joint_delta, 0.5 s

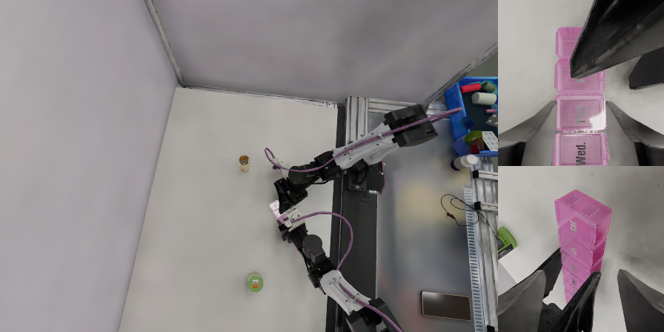R joints 26 82 29 3 -11 79, 266 -104 43, 50 45 -74, -57 -48 -67, 61. L joints -56 108 39 45 -3 -3, 266 -61 30, 56 -71 -43, -78 -62 1, 39. Camera 384 42 1044, 3 -27 -96, -99 -14 0

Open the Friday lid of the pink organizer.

R505541515554508506499 L507499496485490500461
